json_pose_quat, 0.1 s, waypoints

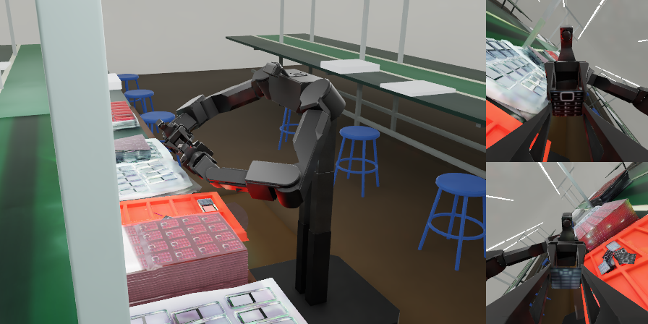R 549 -21 246, 0 100 -1, 71 0 -70, 47. L 532 -5 229, 1 -100 3, -71 1 70, 47. Base. Camera 1006 1656 812, -36 -87 -34, -93 38 0
{"right": {"position": [0.549, -0.021, 0.246], "rotation": [0.651, -0.653, -0.275, -0.271], "gripper": 0.047}, "left": {"position": [0.532, -0.005, 0.229], "rotation": [0.659, 0.645, -0.265, 0.280], "gripper": 0.047}, "base": [0.000, 0.000, 0.000]}

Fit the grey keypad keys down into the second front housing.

{"right": {"position": [0.548, -0.020, 0.246], "rotation": [0.651, -0.652, -0.280, -0.269], "gripper": 0.042}, "left": {"position": [0.532, -0.005, 0.228], "rotation": [0.660, 0.645, -0.267, 0.279], "gripper": 0.043}, "base": [0.000, 0.000, 0.001]}
